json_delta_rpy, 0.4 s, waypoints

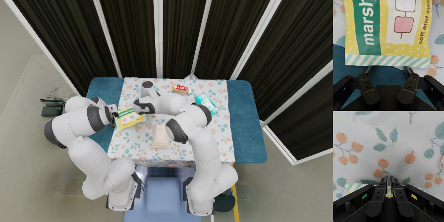R 525 155 33, -6 10 -99, -91 -41 1, 8. L 425 391 20, 4 -12 -99, -91 -41 1, 64. Camera -104 -12 1237, 47 1 -88, 5 -100 2

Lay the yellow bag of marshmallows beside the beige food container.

{"right": {"position": {"x": -9.0, "y": 24.8, "z": 30.6}, "rotation": {"roll": 0.8, "pitch": 0.1, "yaw": -0.8}}, "left": {"position": {"x": 7.1, "y": -16.1, "z": 32.0}, "rotation": {"roll": -0.5, "pitch": -0.7, "yaw": -1.2}}}
